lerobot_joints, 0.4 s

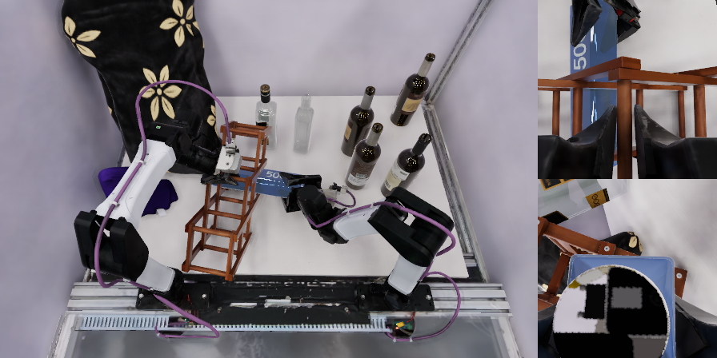R joints 49 101 33 40 27 115, 322 -7 92, 86 30 -41, -45 6 -89, 60. L joints -14 87 79 -70 53 87, 262 123 224, -6 -81 -59, -97 20 -17, 12. Camera -160 12 968, 49 3 -87, 1 -100 -3
{"right_j1.pos": 48.6, "right_j2.pos": 100.6, "right_j3.pos": 33.0, "right_j4.pos": 40.1, "right_j5.pos": 27.2, "right_j6.pos": 114.8, "right_grip.pos": 71, "left_j1.pos": -13.7, "left_j2.pos": 86.7, "left_j3.pos": 79.0, "left_j4.pos": -69.8, "left_j5.pos": 52.8, "left_j6.pos": 86.6, "left_grip.pos": 15}

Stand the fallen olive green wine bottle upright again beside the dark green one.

{"right_j1.pos": 49.9, "right_j2.pos": 104.3, "right_j3.pos": 34.5, "right_j4.pos": 43.3, "right_j5.pos": 28.8, "right_j6.pos": 115.7, "right_grip.pos": 22, "left_j1.pos": -13.7, "left_j2.pos": 86.7, "left_j3.pos": 79.0, "left_j4.pos": -69.8, "left_j5.pos": 52.8, "left_j6.pos": 86.6, "left_grip.pos": 0}
